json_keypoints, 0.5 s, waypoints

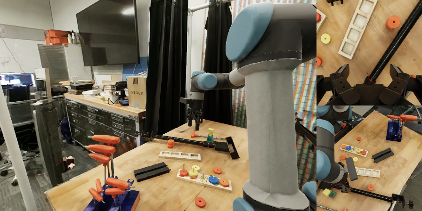R 515 -247 138, -1 16 -99, 85 -52 -9, 77. Camera 84 462 465, 68 -69 -24, -71 -70 -2
{"arm": {"points": [516.4, -265.9, 256.7, 473.6, -221.5, 142.8, 556.2, -271.8, 133.7]}}

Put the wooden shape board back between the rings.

{"arm": {"points": [588.3, -142.8, 211.3, 527.8, -131.8, 97.4, 617.9, -95.0, 94.7]}}
